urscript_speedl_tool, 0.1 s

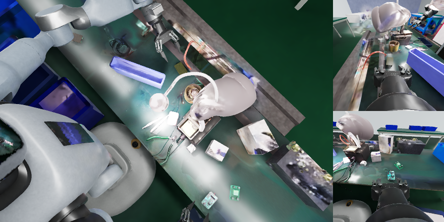R 138 952 -220, 49 68 54, 74 0 -68, 70. L 30 955 443, 44 65 -62, -82 -1 -58, 71. Camera 1010, 0 98 19, 100 0 0

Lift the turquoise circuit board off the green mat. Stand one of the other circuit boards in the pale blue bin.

speedl(in_tool([-0.022, 0.028, -0.007, -0.01, -0.11, 0.00]), a=5) # right
rq_move(83) # right
speedl(in_tool([-0.007, 0.004, 0.007, -0.07, -0.04, 0.14]), a=5) # left
rq_move(82) # left
